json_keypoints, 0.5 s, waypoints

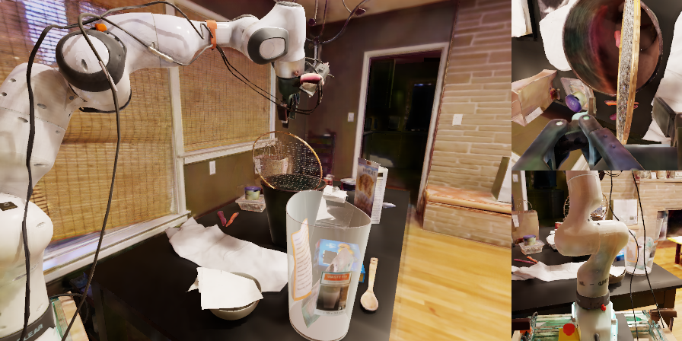R 746 -81 527, 42 29 -86, -85 -20 -48, 59. Camera 39 -619 553, 69 69 -22, 70 -71 0
{"arm": {"points": [695.8, -115.1, 630.7, 779.9, -72.6, 546.4, 712.2, -88.6, 508.2]}}

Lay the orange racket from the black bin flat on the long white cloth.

{"arm": {"points": [717.9, -128.4, 586.6, 787.9, -78.6, 495.5, 724.0, -92.8, 466.7]}}
